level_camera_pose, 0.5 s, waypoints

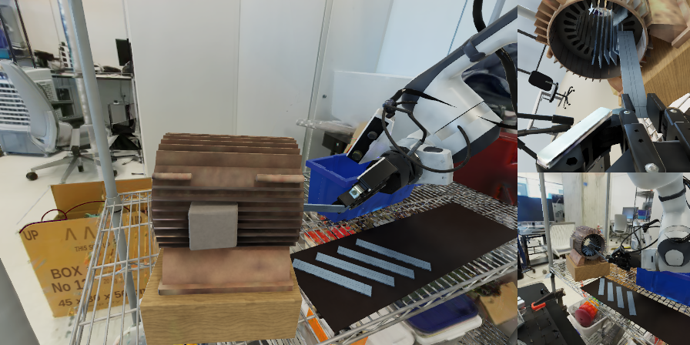R 162 220 378, -80 22 -56, -11 86 49, 22. Camera 365, 3 42 91, 100 -7 0
R541555345420522444489586549022

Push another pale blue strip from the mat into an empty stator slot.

R538556344420523444490586550000
